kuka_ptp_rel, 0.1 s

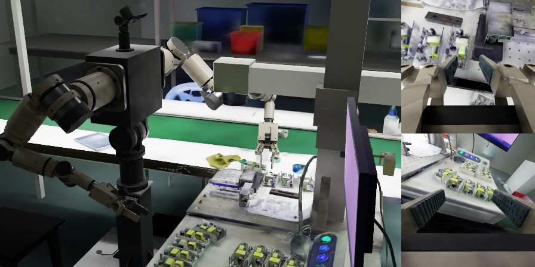R joints 47 -94 80 117 -56 -11 -151, 286 -453 77, 93 -1 -38, 10 -95 29, 76. L joints -136 -92 131 -60 -55 68 46, 553 138 50, 12 -63 -77, -98 -19 0, 38. Camera 898 -1615 833, -32 88 -34, 94 34 0

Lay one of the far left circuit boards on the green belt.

L: PTP_REL {A1 0.11, A2 0.03, A3 0.03, A4 -0.10, A5 0.08, A6 -0.05, A7 -0.11}
L: GRIP(37.9)
